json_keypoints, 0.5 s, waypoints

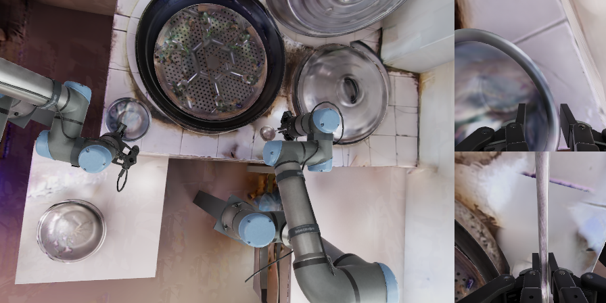R 388 -411 446, 1 0 -100, -74 -67 -1, 9. L 61 105 360, 34 0 -94, -94 0 -34, 36. Camera 3 2 1551, 17 -23 -96, 47 -83 28
{"right": {"points": [386.9, -410.9, 566.3, 398.5, -400.9, 446.4, 376.9, -420.3, 446.2]}, "left": {"points": [19.7, 104.2, 472.5, 34.7, 104.8, 350.2, 87.1, 104.5, 369.3]}}

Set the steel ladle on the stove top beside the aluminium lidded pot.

{"right": {"points": [384.6, -465.3, 479.8, 393.2, -459.3, 359.8, 376.8, -470.8, 359.8]}, "left": {"points": [20.0, 104.2, 472.7, 34.5, 104.7, 350.3, 87.5, 104.5, 369.5]}}
